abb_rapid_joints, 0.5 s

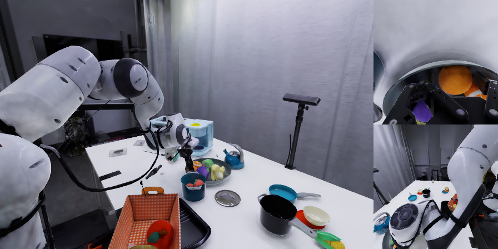R joints 32 54 -6 -90 -16 156 71, 663 323 23, 27 -6 -96, 45 89 7, 75. Camera 121 -423 552, 55 79 -27, 82 -57 -3
MoveAbsJ [32.1,54.2,-5.7,-89.6,-15.8,155.5,70.9], vmax, fine, tool0;
g_MoveTo 74.9;

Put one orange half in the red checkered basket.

MoveAbsJ [32.4,55.1,-6.1,-88.6,-15.9,156.1,71.3], vmax, fine, tool0;
g_MoveTo 20.2;
